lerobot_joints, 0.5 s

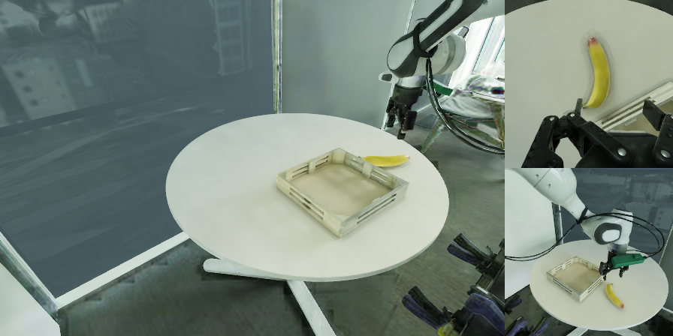R joints -21 40 -8 -97 7 136 -82, 602 -316 138, 0 0 -100, -78 63 0, 87. Camera 231 554 563, 68 -48 -56, -60 -80 -4
{"j1.pos": -21.2, "j2.pos": 39.6, "j3.pos": -7.5, "j4.pos": -97.0, "j5.pos": 7.4, "j6.pos": 136.1, "j7.pos": -81.6, "grip.pos": 99}

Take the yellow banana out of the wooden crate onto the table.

{"j1.pos": -21.1, "j2.pos": 40.3, "j3.pos": -7.7, "j4.pos": -95.9, "j5.pos": 7.1, "j6.pos": 135.2, "j7.pos": -80.8, "grip.pos": 100}
